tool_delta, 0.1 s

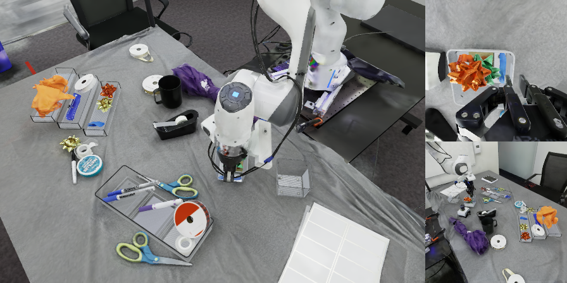R 48 784 505, 1 100 9, -10 9 -99, 21. Camera 852, 0 78 63, 100 0 0

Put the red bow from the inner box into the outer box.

R500498497500500500499
